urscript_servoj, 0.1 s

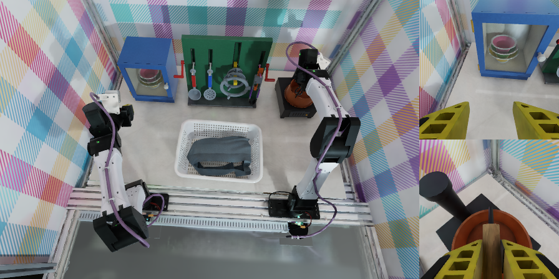R joints 2 110 97 -36 28 32, 511 -367 212, 60 -46 -65, -64 -77 -5, 17. L joints 24 48 43 -21 17 9, 297 385 251, 90 8 -42, 9 -100 0, 43. Camera -182 30 944, 46 2 -89, 5 -100 0
servoj([0.0435, 1.9128, 1.7001, -0.6207, 0.4959, 0.5620]) # right
rq_move(208) # right
servoj([0.4231, 0.8415, 0.7579, -0.3737, 0.3014, 0.1547]) # left
rq_move(136) # left

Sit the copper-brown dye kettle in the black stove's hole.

servoj([0.0421, 1.9673, 1.7563, -0.6829, 0.4937, 0.5627]) # right
rq_move(255) # right
rq_move(133) # left
